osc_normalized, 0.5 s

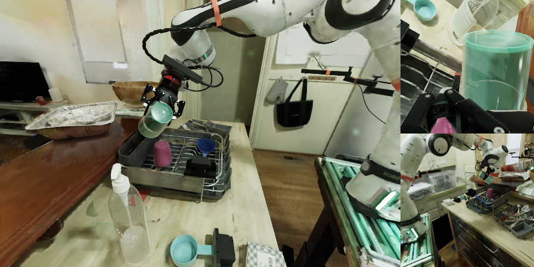R 709 222 265, -8 72 -68, 71 52 47, 74. Camera 385 610 458, 36 -82 -44, -91 -41 3

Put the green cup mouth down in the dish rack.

[0.075, -0.322, -0.018, 0.243, 0.320, -0.410, 0.20]
